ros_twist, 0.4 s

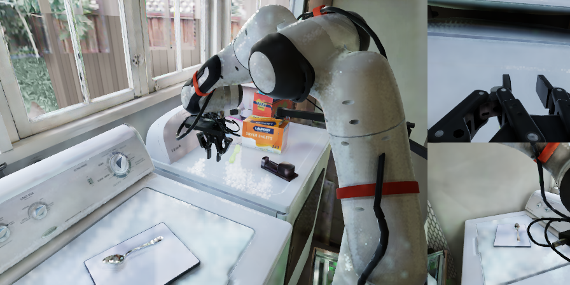R 481 -384 89, 2 -2 -100, 99 -11 2, 36. Camera 130 475 606, 34 -83 -44, -93 -38 0

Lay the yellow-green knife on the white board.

twist: {linear: {x: -0.012, y: -0.122, z: -0.002}, angular: {x: 0.01, y: 0.00, z: 0.11}}
gripper: {position: 0.036}
